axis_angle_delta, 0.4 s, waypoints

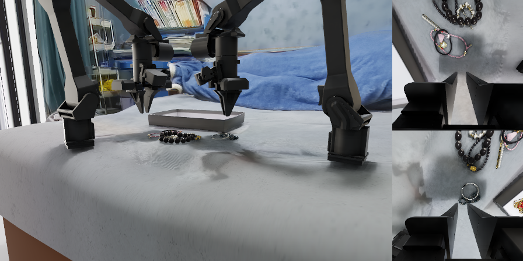R 148 -45 80, 0 -1 -100, 93 37 -1, 17. L 188 210 78, 0 1 -100, -88 48 1, 16. Camera -605 -127 172, 96 21 -19, 22 -98 -1

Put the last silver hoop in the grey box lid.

right position: -0.2 1.1 -6.5; rotation: 0.16 -0.09 -0.98 1.3; gripper: 1.8
left position: 0.0 0.0 0.0; rotation: 0.47 0.89 0.00 0.1; gripper: 1.8
